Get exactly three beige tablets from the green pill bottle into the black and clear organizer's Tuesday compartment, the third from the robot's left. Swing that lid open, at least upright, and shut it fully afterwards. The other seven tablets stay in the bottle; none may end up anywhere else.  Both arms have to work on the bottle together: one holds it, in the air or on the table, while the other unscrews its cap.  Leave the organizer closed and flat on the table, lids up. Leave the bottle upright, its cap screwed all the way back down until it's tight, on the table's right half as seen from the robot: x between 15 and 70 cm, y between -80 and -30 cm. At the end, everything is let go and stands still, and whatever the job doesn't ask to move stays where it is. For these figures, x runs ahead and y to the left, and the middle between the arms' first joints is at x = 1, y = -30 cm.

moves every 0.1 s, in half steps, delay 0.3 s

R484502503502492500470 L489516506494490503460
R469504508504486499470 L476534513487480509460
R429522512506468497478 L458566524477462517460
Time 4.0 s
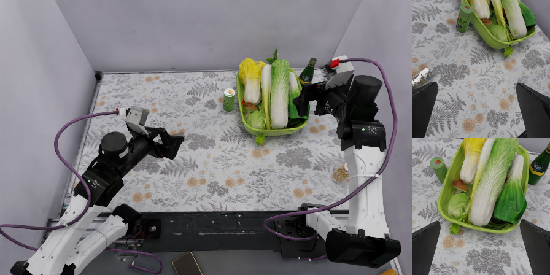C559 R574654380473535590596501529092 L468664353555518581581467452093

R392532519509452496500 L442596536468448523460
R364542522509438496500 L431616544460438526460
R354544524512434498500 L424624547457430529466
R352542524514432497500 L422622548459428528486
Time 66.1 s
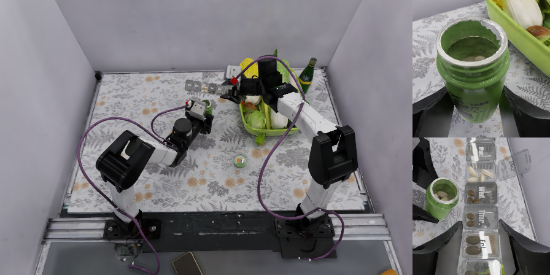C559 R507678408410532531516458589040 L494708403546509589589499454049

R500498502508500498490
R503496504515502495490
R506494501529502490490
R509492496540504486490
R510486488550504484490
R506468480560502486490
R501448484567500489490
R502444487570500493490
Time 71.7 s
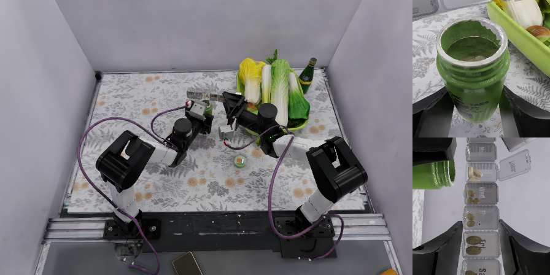C559 R508680399416501554499400500040 L494708403546509589589499454049

R500504502
hold
R502496502
hold
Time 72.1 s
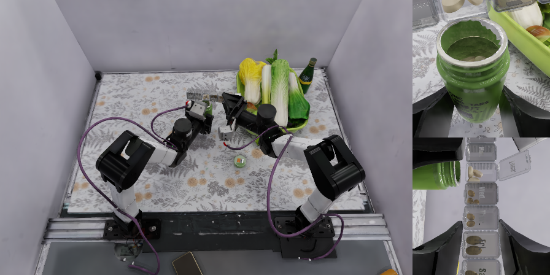C559 R508682400416502554499400501040 L494708403546509589589499454049

hold
hold
hold
R498512500486500501490
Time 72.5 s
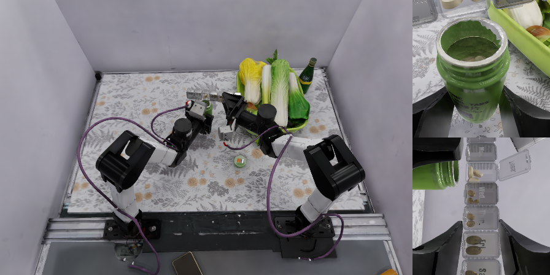C559 R508681400416501554499400500040 L494708403546509589589499454049

R500524500473500499490
R500526502453500501490
R502520502435502502490
R502506502424502507490 L502494502
R506500499416502508490 L503490504
R509498496410502511490 L503490504
R511496494407502512490 L503490504
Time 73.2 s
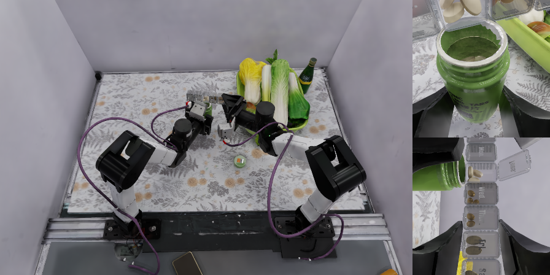C559 R507684401416509554499401516040 L494709403545510588589500454049

R511492492403502513490 L503492504
R510488490401502515490 L503494504
R508490490401502515490 L502496502
R507504493401500513490
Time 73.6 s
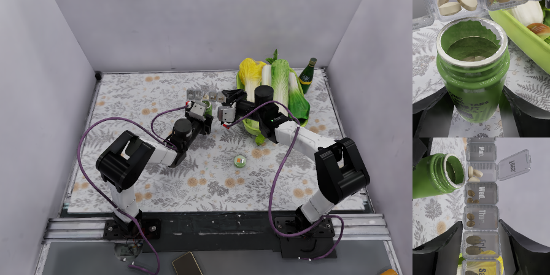C559 R508682403416524549504413549040 L494709403545509589589499454049

R506512491410500511490
R504506491423498511490
R504498487445498511490
R502488489461498510490
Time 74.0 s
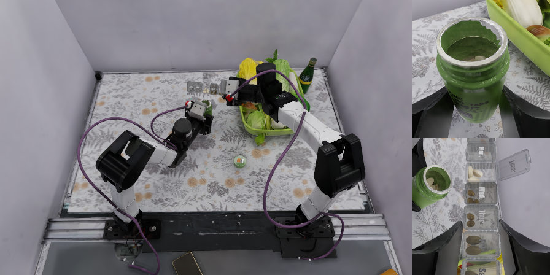C559 R508677407415534540511437577040 L494708403545509589589499454049

R502488487475498507490
R502488487483498505490
R502490489487498505490
R502490489489498504490
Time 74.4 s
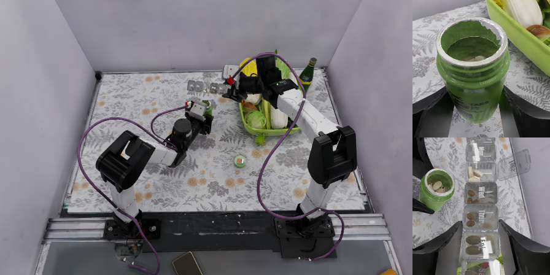C559 R508678408414539533514457589040 L494708403545509589589499454049

R502488489491498504490
R502488491491498504490
R503488493492498502490
R503490495
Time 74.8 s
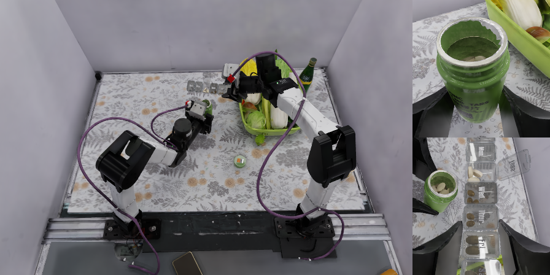C559 R508678408414539532515459590040 L494708403546508589589499454049

R501498496
R501506496
R500506498
R500504500
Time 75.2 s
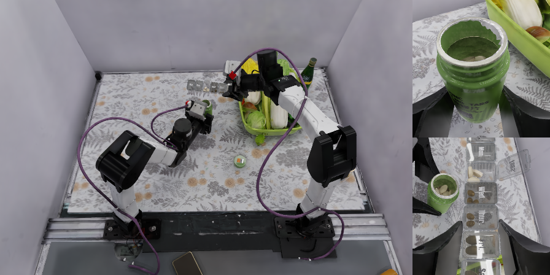C559 R509676407413539530514462591040 L494708403546508589589499454049

hold
hold
hold
L497498493
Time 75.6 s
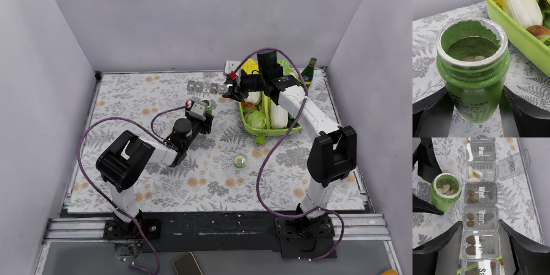C559 R509676406413540529514463592040 L494708403545509589589499454049

L491496483
L478496461
L467500437
L446514421496496503490
L434520421496492503490
L412518433494484503490
L392518446495478505490
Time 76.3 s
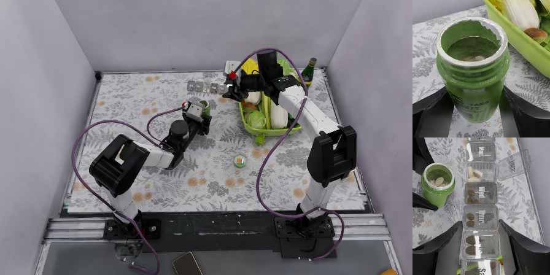C559 R509676406413540529514463592040 L491705399546507589589499454049

R489508498500498500490 L366516461495470505490
R480514494498494500490 L340524474491462506490
R456532484492488500490 L327536480487456507490
R434546474488482500490 L329542478485458507490
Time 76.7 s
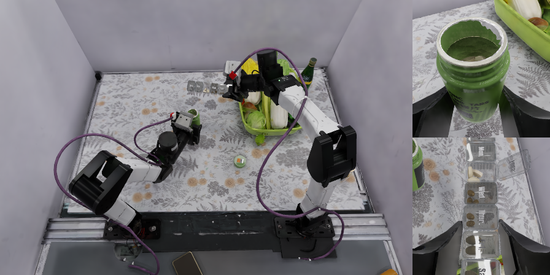C559 R509676407413540529514463592040 L478702388540505592592499460049

R409556463484474499490 L332542475483458505490
R396556455482470501490 L334544475483460505490
R394548455482470503490 L342542475482464503490
R396542457482472503490 L353544475482466503490
